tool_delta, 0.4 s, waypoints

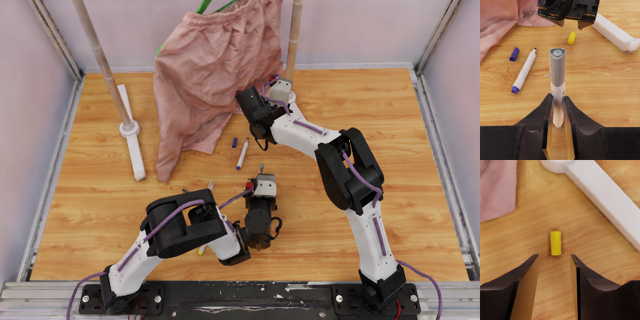R 69 920 656, 25 63 73, 94 1 -33, 34. L 31 905 468, 7 -1 100, 100 0 -7, 12. Camera 979, -2 86 50, 100 3 0

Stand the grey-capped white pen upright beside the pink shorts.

R500500500500500500501 L497501500499500500488
